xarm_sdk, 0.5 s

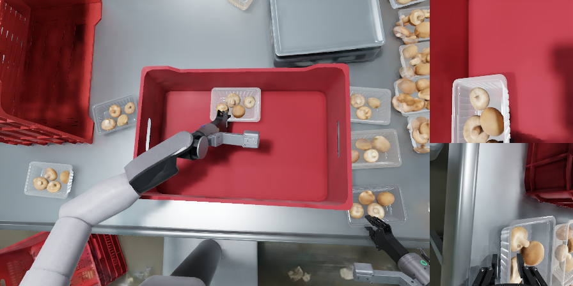R 215 -559 35, 57 27 -78, 79 7 61, 27. L 542 -130 36, 50 -30 -81, -85 2 -53, 7. Camera 304 -201 937, 17 12 -98, 2 -99 -12
right.set_servo_cartesian([214.9, -558.7, 35.3, 142.0, -10.0, 102.9])
right.set_gripper_position(331)
left.set_servo_cartesian([542.4, -130.2, 36.1, -146.8, -14.0, -100.6])
left.set_gripper_position(90)

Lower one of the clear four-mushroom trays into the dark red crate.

right.set_servo_cartesian([214.9, -558.6, 35.3, 142.0, -9.9, 103.0])
right.set_gripper_position(46)
left.set_servo_cartesian([542.4, -130.3, 36.5, -146.8, -14.0, -100.6])
left.set_gripper_position(314)
